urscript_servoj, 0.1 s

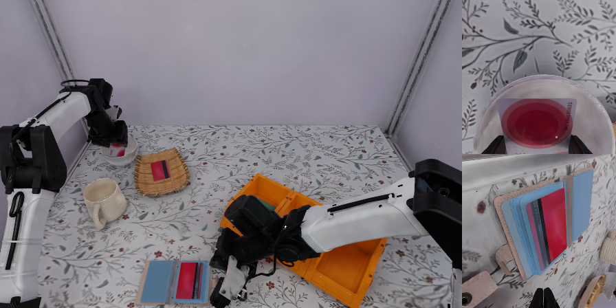R joints 65 111 63 1 -11 -100, 179 54 51, 13 68 -73, 14 71 69, 0. L joints 0 147 140 -61 -1 -1, 579 404 76, 37 1 -93, 3 -100 0, 53. Camera -165 -3 668, 76 3 -65, 3 -100 -2
servoj([1.1284, 1.9445, 1.1016, 0.0146, -0.1883, -1.7443]) # right
rq_move(255) # right
servoj([0.0034, 2.5675, 2.4378, -1.0726, -0.0121, -0.0250]) # left
rq_move(104) # left

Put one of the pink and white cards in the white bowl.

servoj([0.0008, 2.5791, 2.4277, -1.0685, -0.0125, -0.0254]) # left
rq_move(113) # left
